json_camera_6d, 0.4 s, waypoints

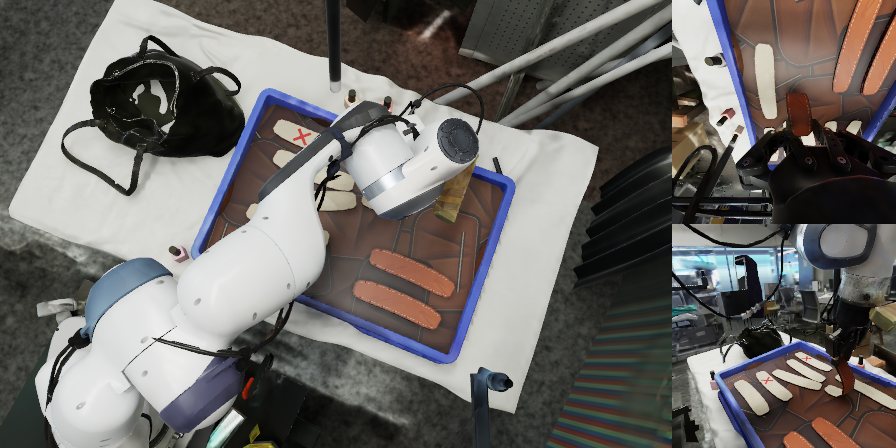R 101 -72 1135, -21 13 97, -39 90 -21, 41. Camera 1272, 0 -22 -97
{"arm": {"position": [0.101, -0.072, 1.135], "rotation": [0.896, 0.421, 0.138, -0.389, 0.897, -0.208], "gripper": 0.041}}

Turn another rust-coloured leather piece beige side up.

{"arm": {"position": [0.166, -0.044, 1.165], "rotation": [0.868, 0.414, 0.275, -0.367, 0.907, -0.208], "gripper": 0.025}}
